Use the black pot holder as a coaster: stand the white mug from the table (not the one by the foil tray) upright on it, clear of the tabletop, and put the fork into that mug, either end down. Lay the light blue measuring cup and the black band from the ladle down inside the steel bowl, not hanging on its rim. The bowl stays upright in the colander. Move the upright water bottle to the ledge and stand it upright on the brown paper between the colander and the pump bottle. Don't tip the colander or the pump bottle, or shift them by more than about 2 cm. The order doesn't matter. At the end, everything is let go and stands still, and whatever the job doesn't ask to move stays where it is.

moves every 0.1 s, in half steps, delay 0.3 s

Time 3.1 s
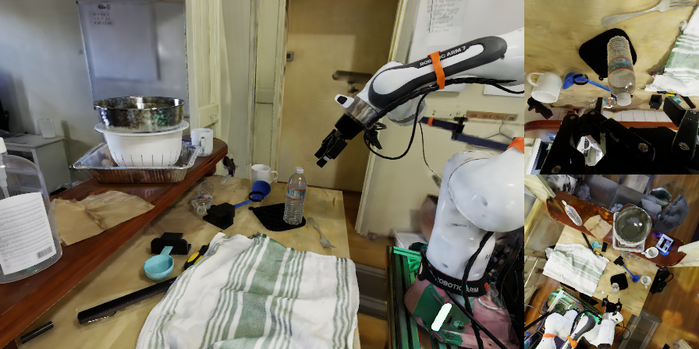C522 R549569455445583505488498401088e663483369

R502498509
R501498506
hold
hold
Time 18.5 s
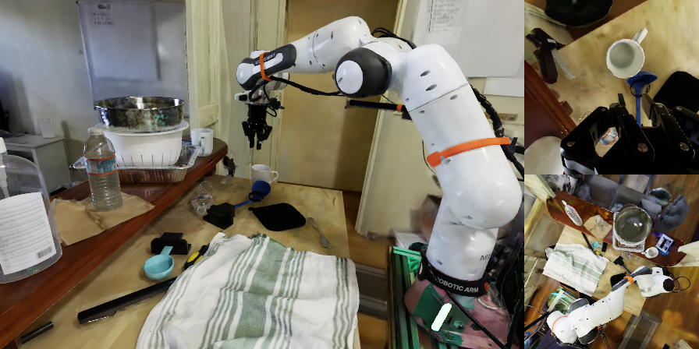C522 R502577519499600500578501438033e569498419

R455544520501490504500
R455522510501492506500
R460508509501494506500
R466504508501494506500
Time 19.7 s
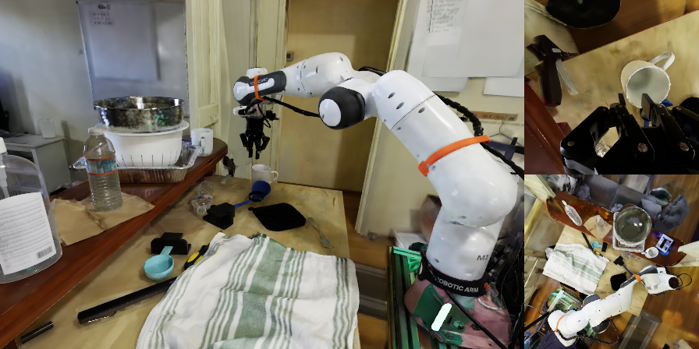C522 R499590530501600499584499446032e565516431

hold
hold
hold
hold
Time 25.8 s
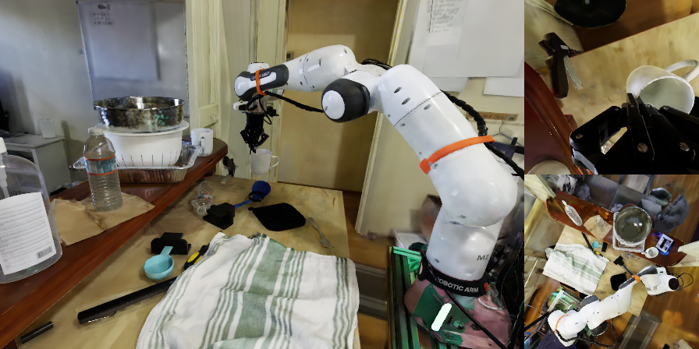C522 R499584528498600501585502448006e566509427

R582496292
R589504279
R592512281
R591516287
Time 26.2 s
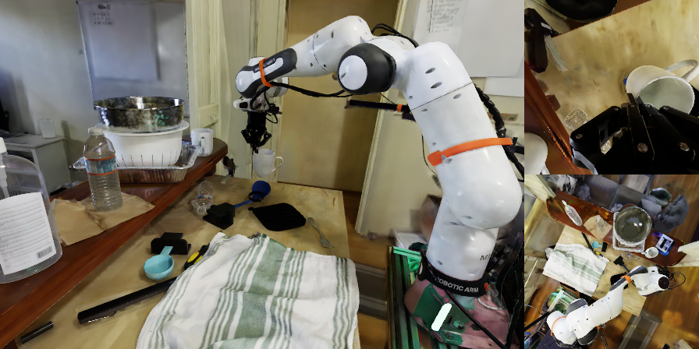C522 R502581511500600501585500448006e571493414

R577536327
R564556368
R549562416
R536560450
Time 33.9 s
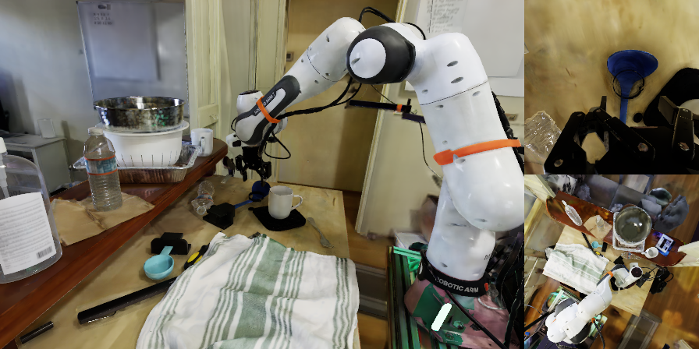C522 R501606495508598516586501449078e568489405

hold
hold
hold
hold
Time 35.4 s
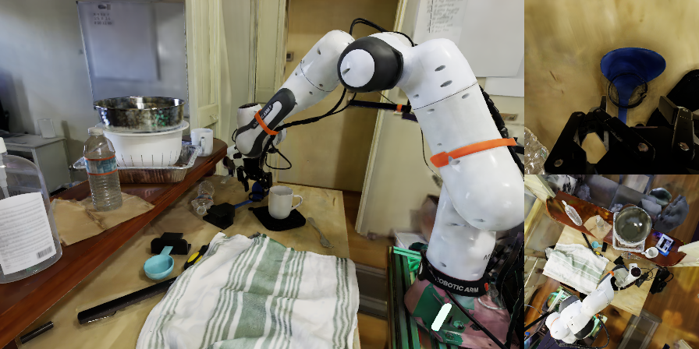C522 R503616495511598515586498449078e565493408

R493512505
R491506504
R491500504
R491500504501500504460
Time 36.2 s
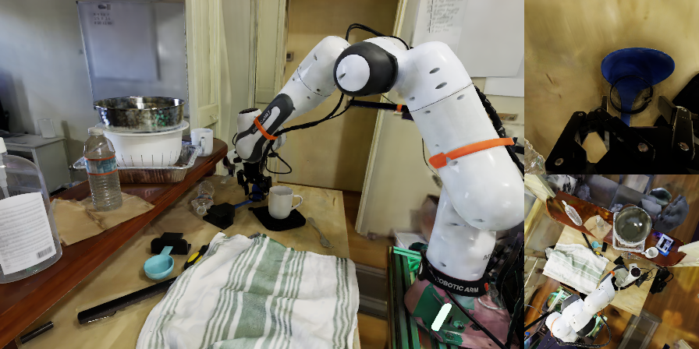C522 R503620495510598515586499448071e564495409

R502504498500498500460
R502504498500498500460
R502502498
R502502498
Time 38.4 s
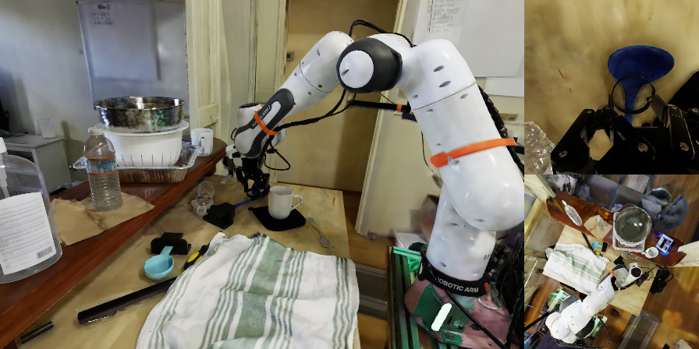C522 R500614495507599516586502450060e566492408

R460306454509456508490
R460312454509456506490
R456316455511456506490
R453318457513456505490
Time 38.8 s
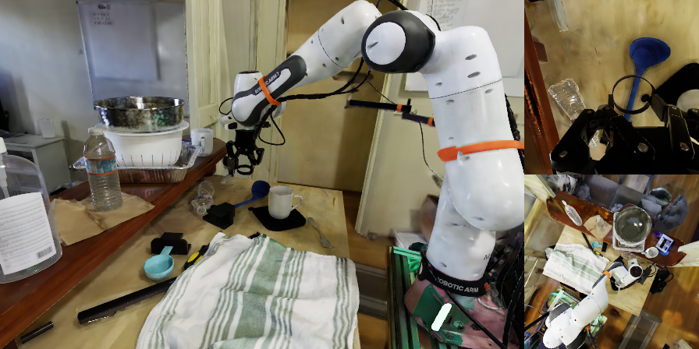C522 R490587490496598518594510466060e574483402

R449320458515458505490
R445322459516458503490
R440324460518458503490
R438326462520460504490
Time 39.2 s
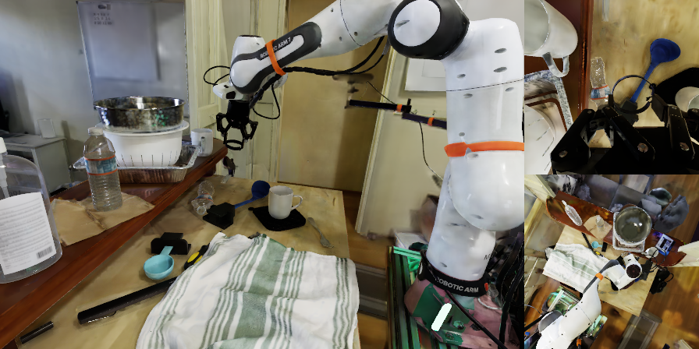C522 R482565485486597520598517486060e581478397

R424338459520460504490
R414348457522462504490
R393372453522462502490
R372396454524462502490
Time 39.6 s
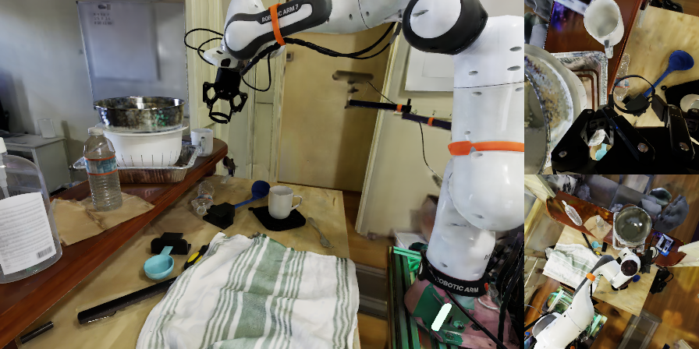C522 R469538477473593524596524513060e584475393

R351432458526464501490
R336458461528464501490
R335482467528466501490
R336494473528468503490
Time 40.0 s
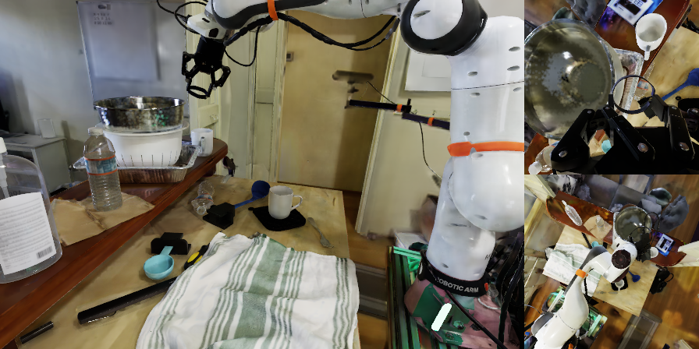C522 R452519468462589526589527536060e580477393

R355498483528474503490
R372498488526480505490
R401492494522486504490
R425488498518490503490
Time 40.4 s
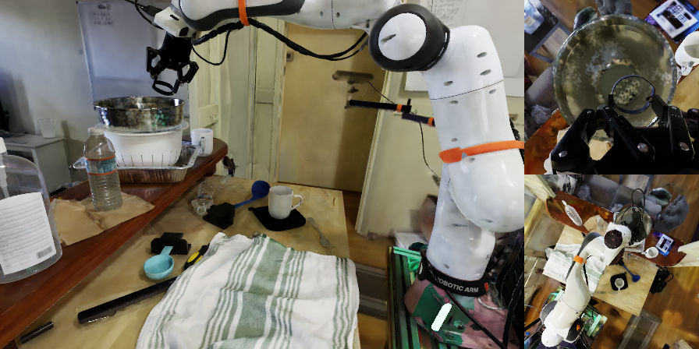C522 R430518460455585527580524555060e567486395

R455480504514496503490
R476478508510500500490
R491476506508502500490
R499478504507502497490
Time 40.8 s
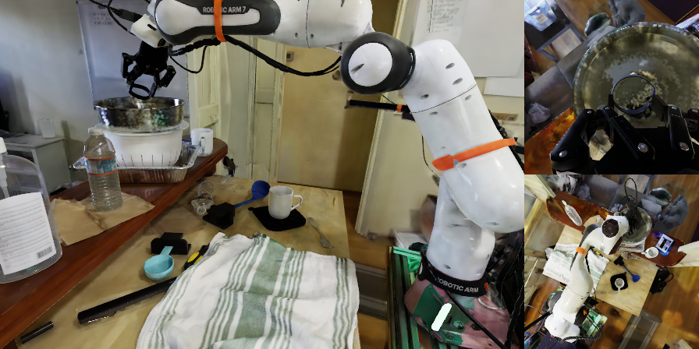C522 R415521457451582529574522564060e557496397

R504482503507502497490
R506484501505504497490
R506488499
R503492496
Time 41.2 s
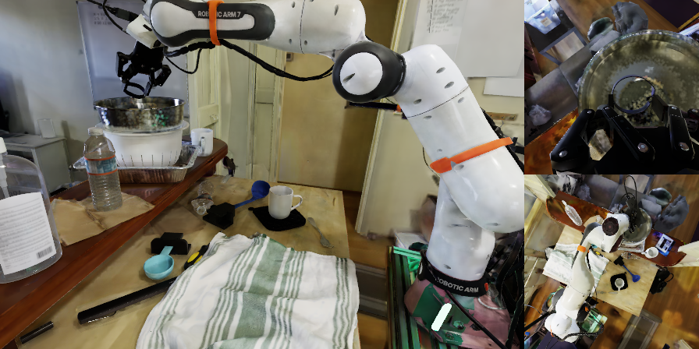C522 R412520458449581530572522566060e554499397

hold
hold
hold
hold
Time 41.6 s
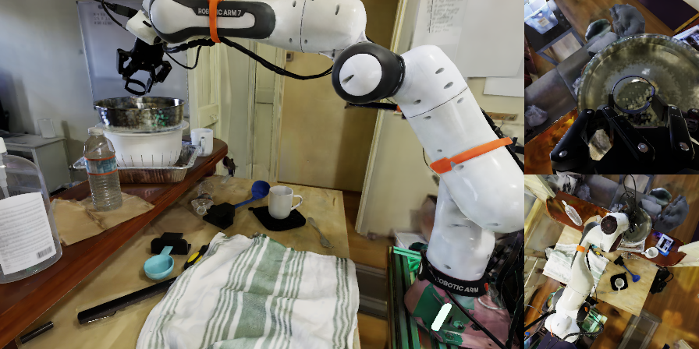C522 R413518458450581532573519566060e554499397

hold
hold
hold
hold
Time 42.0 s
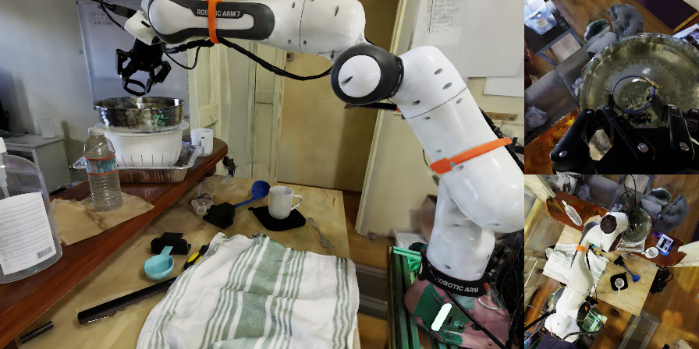C522 R413518458451581532574519565060e553500397

R502520502498498498490
R501542504497498495490
R500572508496498491490
R500594510494498489490
R500604512492498488490
R500606512492498490490
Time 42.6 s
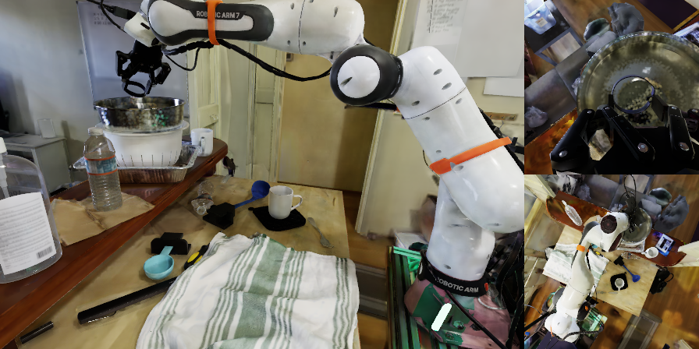C522 R413519458451581532574519565060e553500397

R498604510492498490490
R499600508489498492490
R495598505489498492490
R495596505489496494490
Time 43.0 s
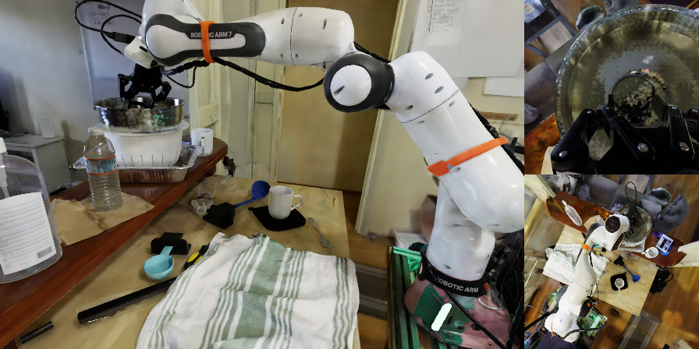C522 R413535460458585530576515564060e551504399

R495578505491496496490
R493562503490496498490
R492534500494496501490
R490514498493496503490
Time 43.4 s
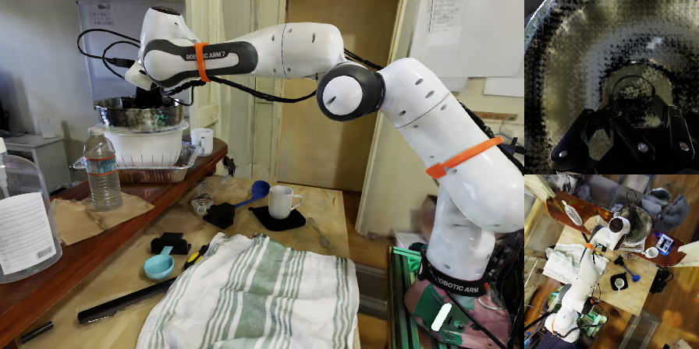C522 R413549461463588528577513563060e548508400

R490500498495496505490
R490496498495496505490
R493498497495496503514
R493500497495496503513
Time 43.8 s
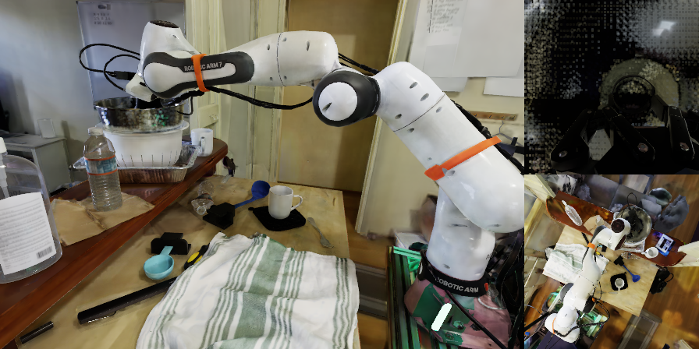C522 R413557462465590527577511562060e547511401

R494502497495496503513
R496502499498496502508
hold
hold
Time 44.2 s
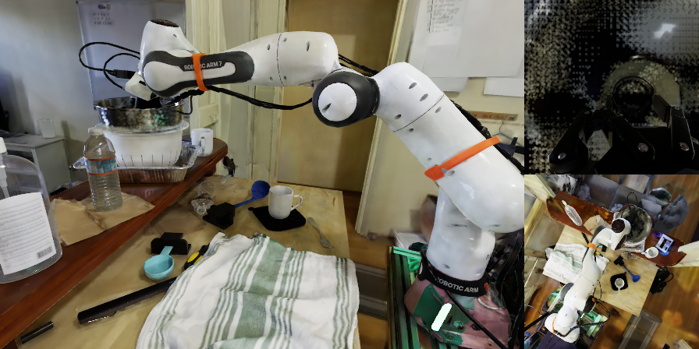C522 R412556461464590526577513562069e547512401

hold
hold
hold
hold
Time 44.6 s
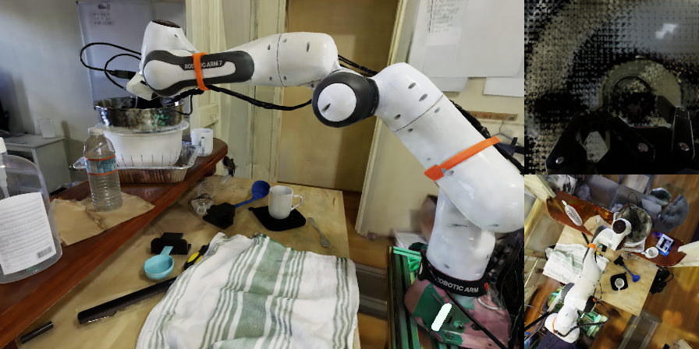C522 R412556461464590524576514563073e547512402

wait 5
R502478498502500502500
R503456496503500505500
R506410491506500509500
R511370486508500512500
R518334479512500514500
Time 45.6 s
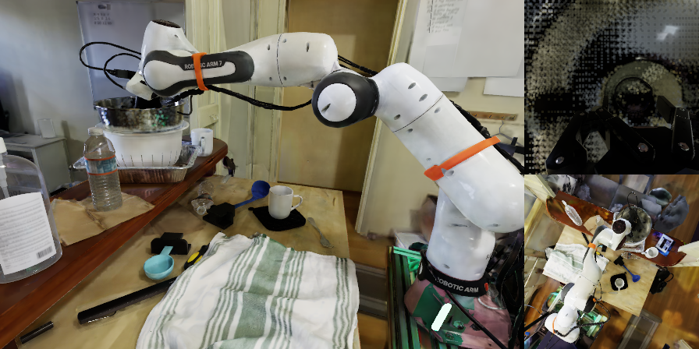C522 R412556461463590524576514564073e547512402

R525316474513502517500
R554332449508508514500
R581360428502514511500
R617414398493522505495
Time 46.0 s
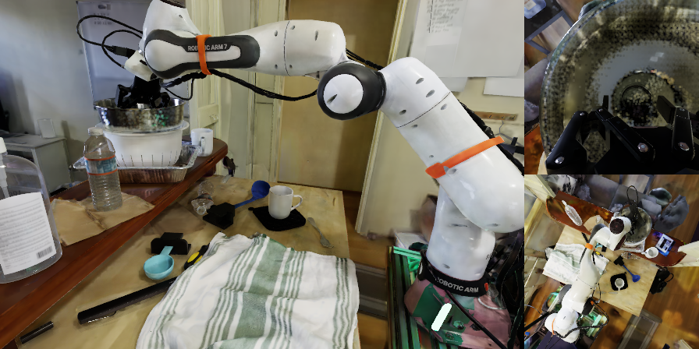C522 R410538460454585527574519565073e550506400

R645456377487528502495
R663516370482532499493
R677576369478534496500
R677658383475534491494
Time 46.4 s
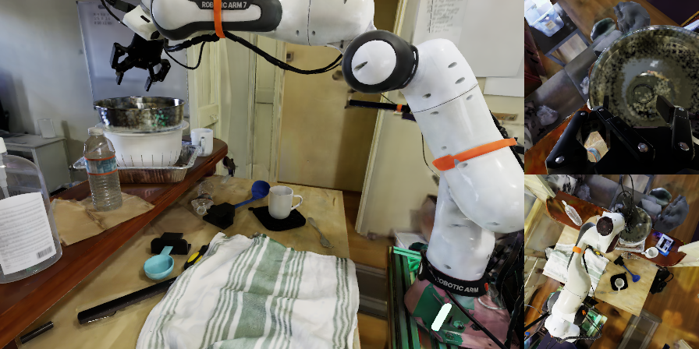C522 R414514450447580529574527562070e559493394

R670728396474534485500
R658778410473534483495
R644786417474532485500
R624750426477532494495
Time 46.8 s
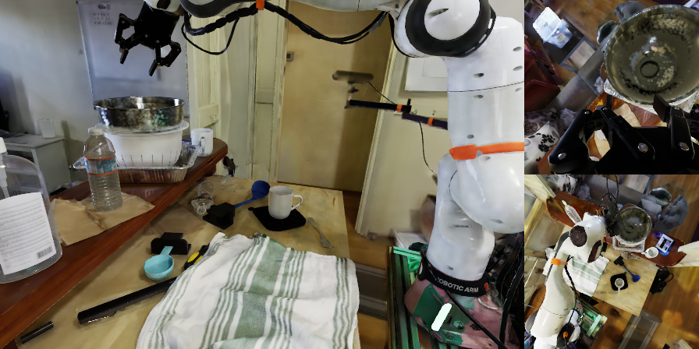C522 R427506431443577528578539549063e577477385

R605700430479532502500
R590668432480532506494
R578658433480532506500
R566658433480532506494
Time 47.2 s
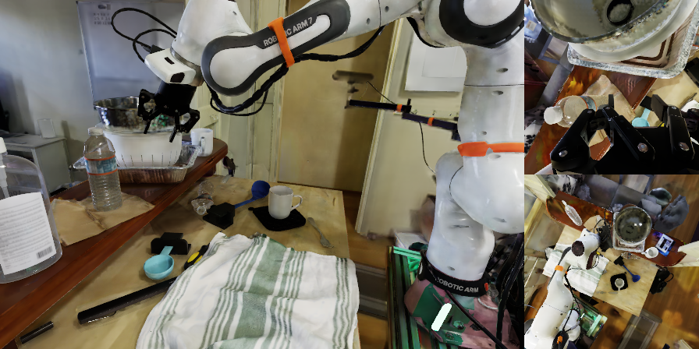C522 R441546419453585524586539532058e585473382

R553662437480532506500
R538664440480532506494
R528664446481530505500
R515644464485524503500
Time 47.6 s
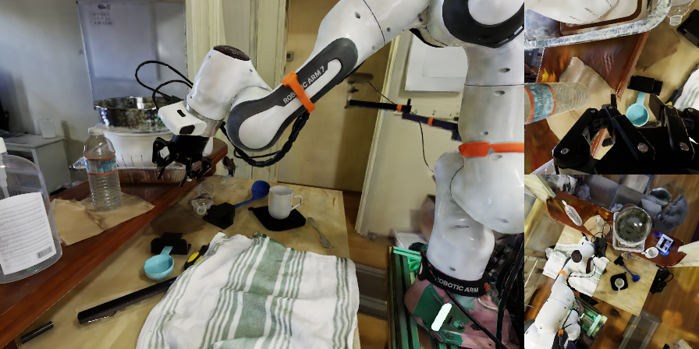C522 R449571409454586522589544514052e584473381

R502626478489518504500
R491590496495512503500
R485564505498508502500
R484532509
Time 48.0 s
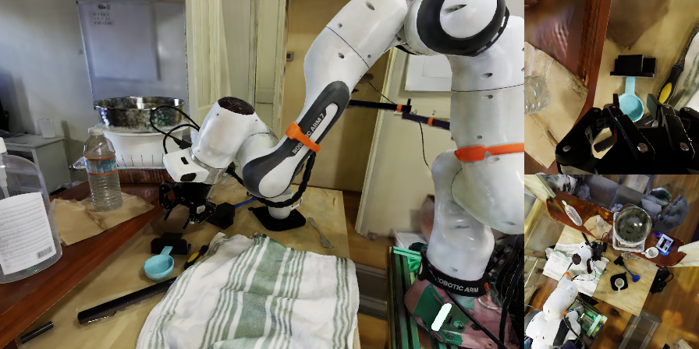C522 R452595401455587520589546498047e575478381

R488510508
R495498505
R499496504
R503496505
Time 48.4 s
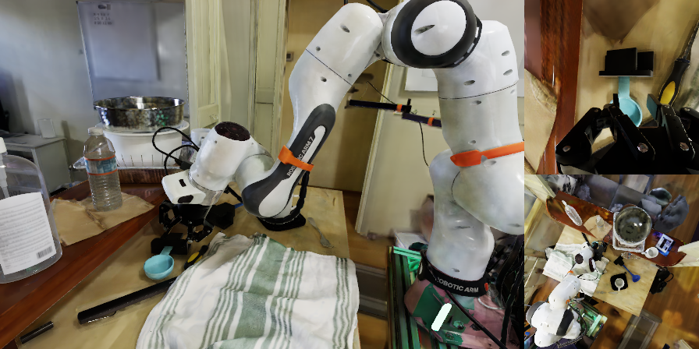C522 R451606401456588519589546494047e568482381

R506498503
R506498503
R504498501
hold
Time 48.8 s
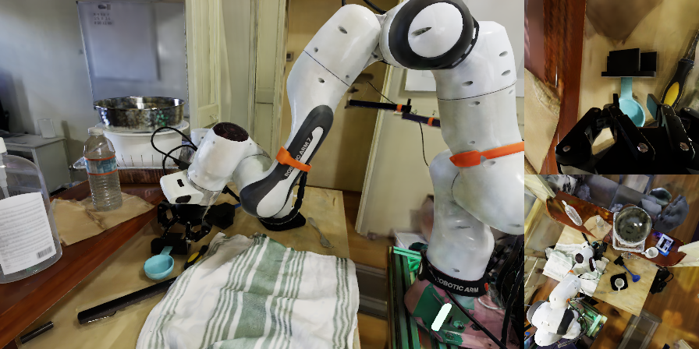C522 R450606401455587520588546494047e567483381

hold
hold
hold
hold
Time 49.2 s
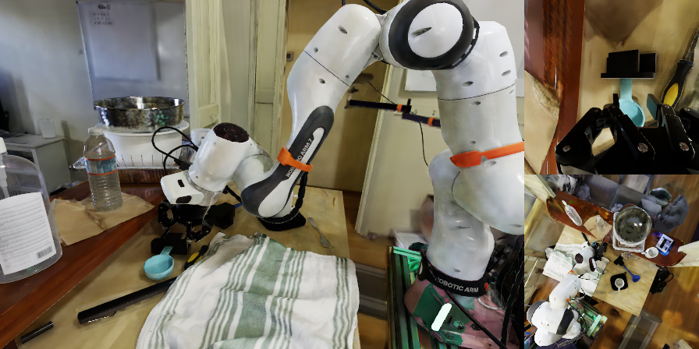C522 R450606401455587520588547493047e567483381

hold
hold
hold
hold
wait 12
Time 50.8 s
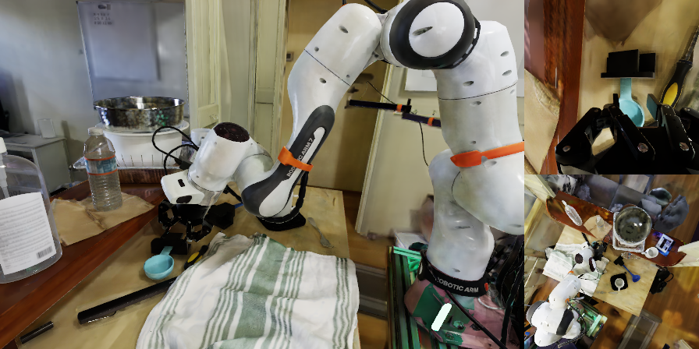C522 R451606401455587520588547493047e567483381

R491516504500498500500
R482534509
R473548511500496500500
R467560514
R461558515
R458552517
R459544515
R459540515
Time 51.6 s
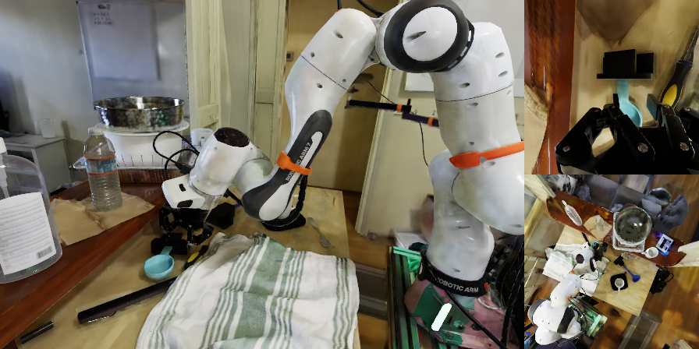C522 R451610402456587520588546493047e565484381

R461538513
R463538513
R467532512
R470526509
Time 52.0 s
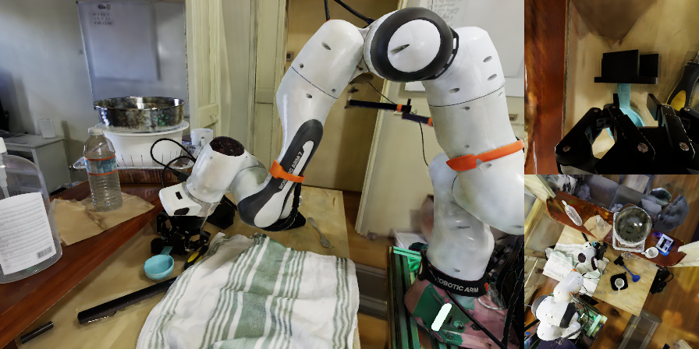C522 R448614403456588520589546494047e561488381

R474518507
R476516508
R478514506502496502460
R478514506502496502460
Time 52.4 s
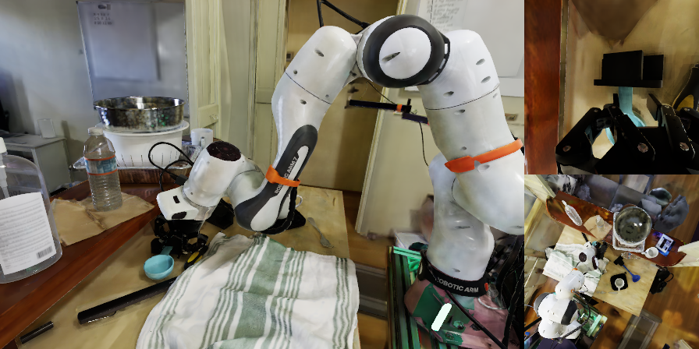C522 R447617403456588520589546494047e559490382

R482514507502498502460
R487512506500498500465
R493508503500498500474
R500508500500500498479
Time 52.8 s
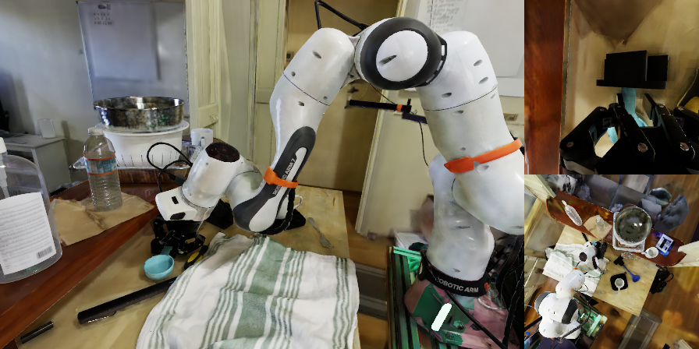C522 R445617404455587520588547495031e558491382

R505508497500500498479
R505508497500500498479
R505508497
R505508497
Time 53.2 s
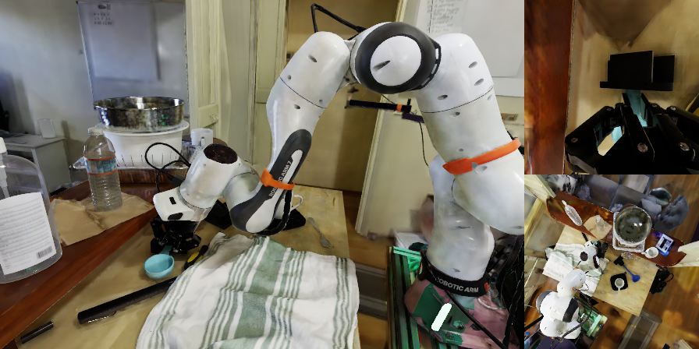C522 R443618405454586520588548495021e557492382

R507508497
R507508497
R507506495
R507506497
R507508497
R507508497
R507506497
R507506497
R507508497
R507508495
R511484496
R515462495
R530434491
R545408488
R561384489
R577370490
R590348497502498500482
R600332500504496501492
